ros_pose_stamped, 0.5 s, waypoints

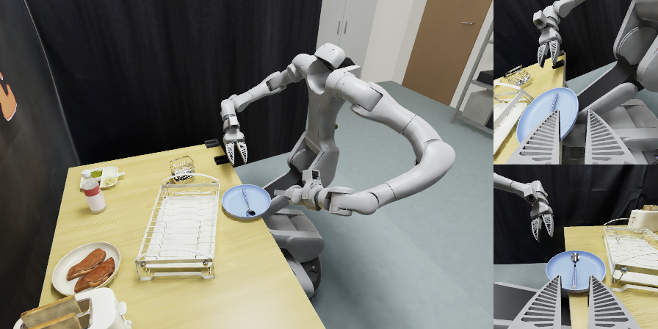R 354 -79 121, 12 91 -39, 99 -13 1, 48. L 258 186 110, 16 -84 -53, -93 5 -36, 47. Camera 713 1018 893, -28 -78 -56, -94 34 0
right_pose: {position: {x: 0.3545, y: -0.0786, z: 0.1206}, orientation: {x: -0.625, y: -0.551, z: -0.417, w: 0.363}}
right_gripper: {position: 0.0476}
left_pose: {position: {x: 0.2583, y: 0.1863, z: 0.1105}, orientation: {x: 0.535, y: -0.691, z: 0.433, w: 0.222}}
left_gripper: {position: 0.0466}

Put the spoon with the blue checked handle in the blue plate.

finished: true
